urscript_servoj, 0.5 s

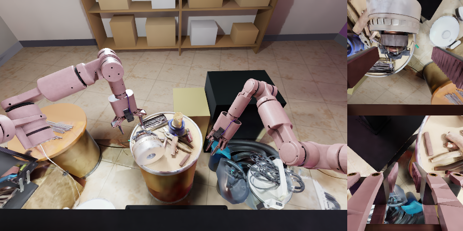R joints -53 99 113 -58 8 106 -129, 434 -160 98, -27 33 -90, 76 65 0, 25. L joints -142 -89 140 -73 -48 99 85, 490 190 190, -6 -4 -100, -50 87 0, 81. Torso joints 18. Base. Camera 62 1 778, 65 1 -76, 0 -100 -1
servoj([-0.9332, 1.7252, 1.9768, -1.0100, 0.1453, 1.8546, -2.2462]) # right
rq_move(177) # right
servoj([-2.4839, -1.5488, 2.4380, -1.2746, -0.8457, 1.7267, 1.4907]) # left
rq_move(0) # left
set_torso([0.018])
set_base([0.000, 0.000, 0.0000])

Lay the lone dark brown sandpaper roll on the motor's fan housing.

rq_move(174) # right
rq_move(1) # left
set_base([0.000, 0.000, 0.0483])
